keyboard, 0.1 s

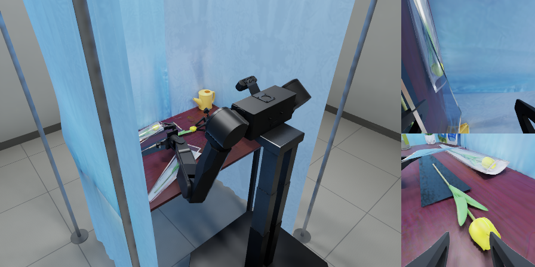R -19 1005 1540, -94 31 -14, -14 1 99, 46. L -202 931 1384, -59 -3 81, 2 -100 -2, 99. Camera 1045, 0 56 83, 100 0 0

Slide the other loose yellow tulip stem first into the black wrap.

-
